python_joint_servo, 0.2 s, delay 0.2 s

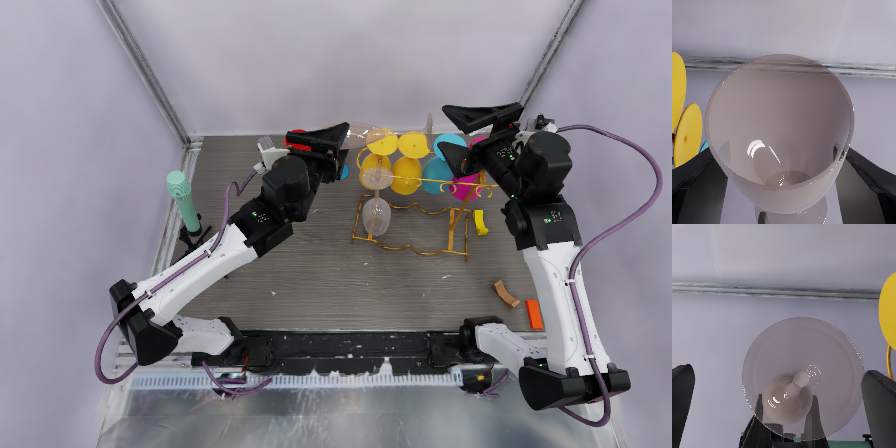R joints 6 59 77 -21 -16 83, 322 -192 470, 93 36 -6, -2 -12 -99, 87. L joints -50 75 75 -1 -33 -93, 332 12 440, 96 -29 -3, 4 3 100, 52. Camera -162 11 973, 49 2 -87, -1 -100 -3
right.servo_j([0.097, 1.038, 1.338, -0.371, -0.273, 1.452])
right.gripper.move(0.087)
left.servo_j([-0.865, 1.318, 1.310, -0.014, -0.575, -1.616])
left.gripper.move(0.052)

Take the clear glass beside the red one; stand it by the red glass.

right.servo_j([0.046, 1.041, 1.377, -0.447, -0.414, 1.249])
left.servo_j([-0.649, 1.258, 1.470, -0.313, -0.413, -1.439])
left.gripper.move(0.039)
